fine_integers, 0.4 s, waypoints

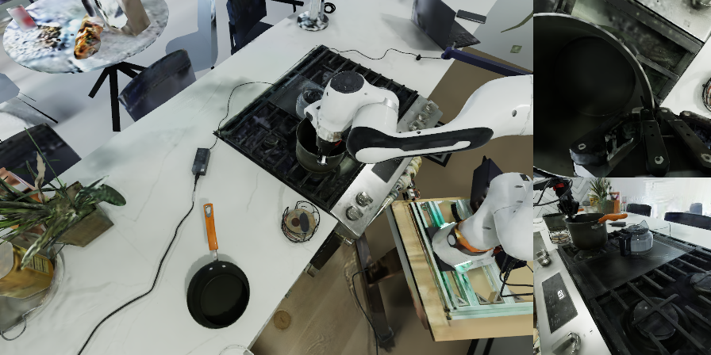R 521 -235 148, -1 -8 -100, 24 97 -8, 4. Camera 724 268 893, -2 -51 -86, -100 5 0
52132,-23473,14834,3833,31138,-1335,370

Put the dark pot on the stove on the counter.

51805,-23168,17214,3735,31240,-1201,0
